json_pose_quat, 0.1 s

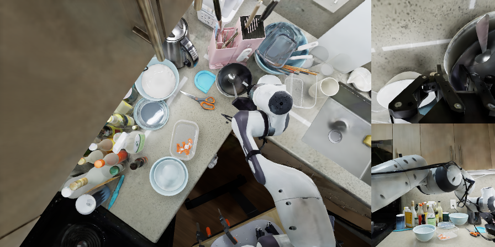R 781 -378 71, 31 -23 -92, 88 45 18, 32. Camera 718 3 861, 5 -3 -100, -44 -90 0
{"arm": {"position": [0.781, -0.378, 0.071], "rotation": [0.196, 0.526, 0.828, -0.017], "gripper": 0.032}}

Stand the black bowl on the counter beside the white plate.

{"arm": {"rotation": [0.196, 0.525, 0.828, -0.017], "gripper": 0.029}}
